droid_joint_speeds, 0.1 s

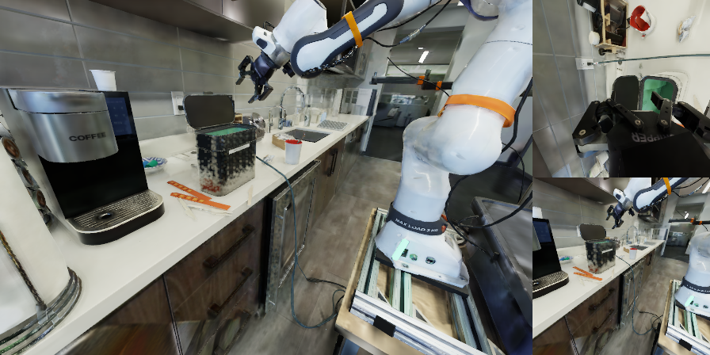R joints 20 -20 -20 -137 -27 166 -72, 612 3 336, 73 -2 -68, -68 -3 -73, 80. Camera 90 635 354, 49 -77 -40, -83 -55 5

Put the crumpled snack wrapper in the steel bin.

[0.24, 0.00, -0.35, 0.22, -0.01, -0.44, -0.15, 0.09]
